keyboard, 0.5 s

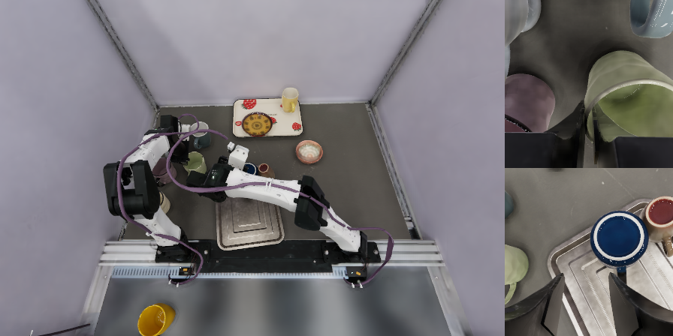R -97 699 368, 21 53 82, 91 21 -37, 49. L -317 781 467, 0 94 35, 100 3 -6, 7. Camera 852, -3 88 48, 100 4 0

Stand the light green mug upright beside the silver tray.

R> d1 f2 s1 l2 x1 L> r2 z33
